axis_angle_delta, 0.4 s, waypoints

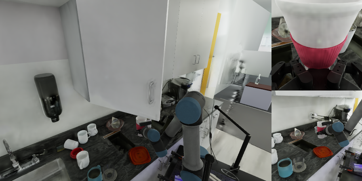R 442 118 116, 80 -34 -50, -39 -92 0, 73. Camera -241 757 852, 71 -60 -37, -65 -76 0

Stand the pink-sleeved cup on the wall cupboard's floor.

position: -0.1 2.0 13.1; rotation: 0.02 -0.07 1.00 1.5; gripper: 3.3
